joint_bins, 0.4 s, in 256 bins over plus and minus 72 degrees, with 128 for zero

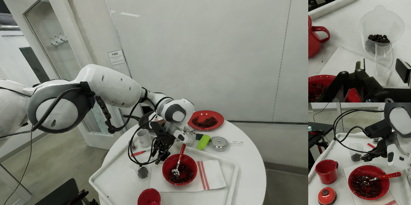R joints -12 60 4 -72 8 87 15, 532 -37 81, -66 28 -70, 42 91 -3, 51. Camera 300 -468 594, 55 73 -39, 71 -66 -24

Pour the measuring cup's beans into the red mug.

128 128 128 128 128 128 128 159
